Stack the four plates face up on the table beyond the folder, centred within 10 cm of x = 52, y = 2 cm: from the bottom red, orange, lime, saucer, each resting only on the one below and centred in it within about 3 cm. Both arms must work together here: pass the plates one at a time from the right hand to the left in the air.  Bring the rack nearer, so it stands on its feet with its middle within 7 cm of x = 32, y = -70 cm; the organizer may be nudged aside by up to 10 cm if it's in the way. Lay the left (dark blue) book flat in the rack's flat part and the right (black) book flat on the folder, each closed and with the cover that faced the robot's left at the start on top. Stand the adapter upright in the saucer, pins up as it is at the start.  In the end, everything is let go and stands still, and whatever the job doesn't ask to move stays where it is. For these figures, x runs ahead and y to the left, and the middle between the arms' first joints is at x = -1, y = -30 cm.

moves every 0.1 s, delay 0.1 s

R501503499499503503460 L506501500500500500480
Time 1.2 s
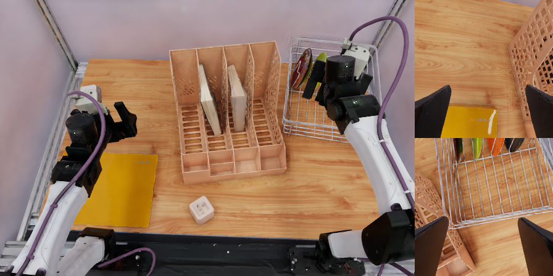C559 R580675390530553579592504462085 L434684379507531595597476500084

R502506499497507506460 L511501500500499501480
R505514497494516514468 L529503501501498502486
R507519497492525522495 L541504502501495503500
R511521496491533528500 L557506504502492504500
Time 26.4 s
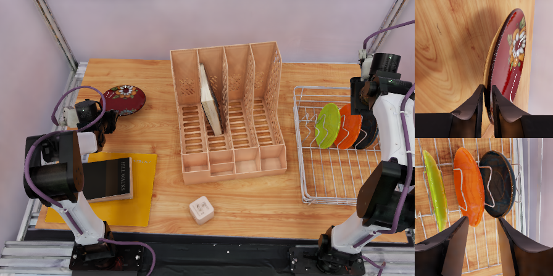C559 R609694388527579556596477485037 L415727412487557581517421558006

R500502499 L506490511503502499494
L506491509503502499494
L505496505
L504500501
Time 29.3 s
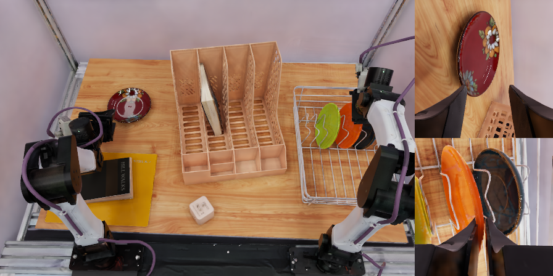C559 R615707390530579553595475483007 L414721405491539592517410540046

R505425496 L569485426486520500500
R502433479497499503494 L569496424482520501500
R500440466494499504494 L565504423478519502500
R497448443493499504494 L562508423477518503500
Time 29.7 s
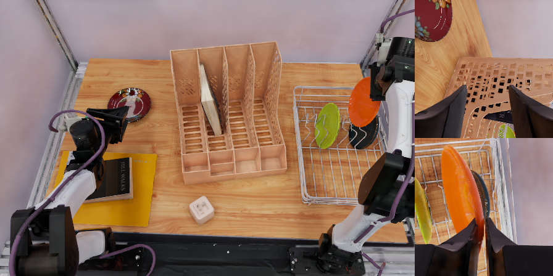C559 R618682392532575558595475481007 L435697389510529595525407526046

R495450428493499504494 L559508426476517504500
R471462424494497512494 L555500430478515505500
R448464426497496519494 L551495434480513506500
R420478444500495528494 L547496437481511507500
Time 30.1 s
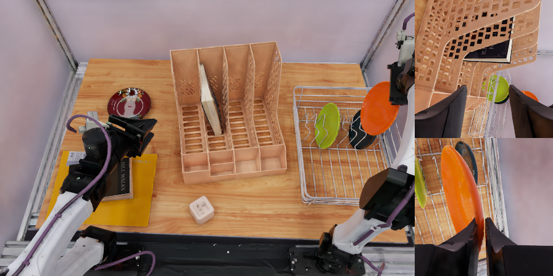C559 R618670376528580553596478481007 L459684369535532588530407522046

R403495458500495536494 L544496440482510509500
R393509470499496542494 L535499448484507511500
R387518476497496546494 L528500456487504512500
R389517479497498547494 L514512473489499513500
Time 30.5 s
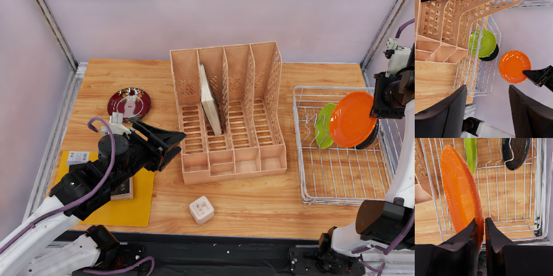C559 R595668365503584555599505487007 L480668349555533577531407518046

R391512481499500546494 L504522485490496515500
R392505484501501546494 L492529496492494515500
R393500487503501546494 L486529501494493514500
R395497490503501547494 L485528501495495512500
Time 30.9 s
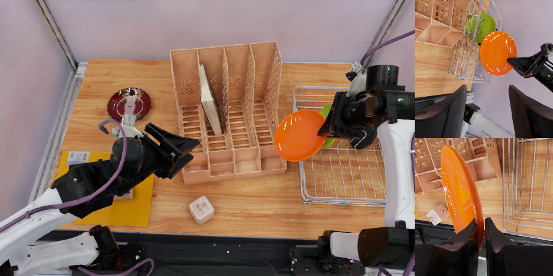C559 R565678358469581549590542488007 L486665343557538573534409522046

R396496493503501548494 L487529501495496512500
R406492496503502544494 L488527500496496512500
R416487499503502541494 L488527500496496512500
R437479504505502533494 L489525500496497511500
